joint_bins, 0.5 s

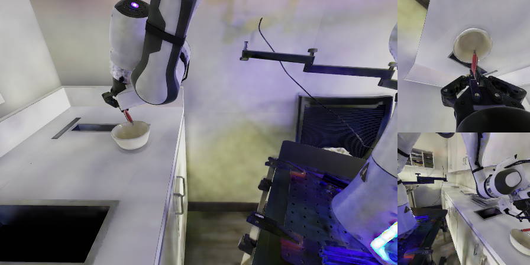R joints 26 35 -31 -121 -16 184 43, 699 -53 139, 52 -23 -82, 41 91 0, 12. Camera 213 370 412, 37 -76 -53, -90 -44 0

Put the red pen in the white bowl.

127 130 128 129 127 129 130 1
